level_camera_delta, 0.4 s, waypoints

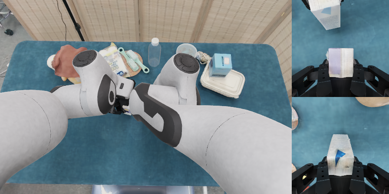R 25 725 259, -23 97 1, -3 0 -100, 37. L -95 746 263, 22 97 -7, -27 -1 -96, 37. Camera 835, 0 93 37, 100 1 0

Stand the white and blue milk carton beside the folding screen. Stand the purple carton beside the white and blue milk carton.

R498518502500500501463 L506516498501473500463
